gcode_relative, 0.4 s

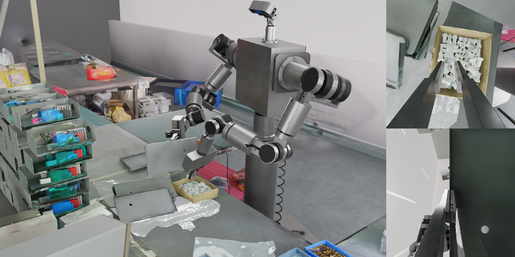R 441 -43 235, 53 85 3, -3 5 -100, 2. L 391 76 102, 15 -39 -91, -91 -41 2, 15. Camera 951 1612 924, -32 -88 -34, -94 35 0

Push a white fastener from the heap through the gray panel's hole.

T1 G91 G1 X0.0 Y0.0 Z0.0 A0.0 B0.0 C0.0 S0.0
T2 G91 G1 X1.7 Y-33.0 Z61.2 A-5.6 B-1.6 C-19.9 S0.0
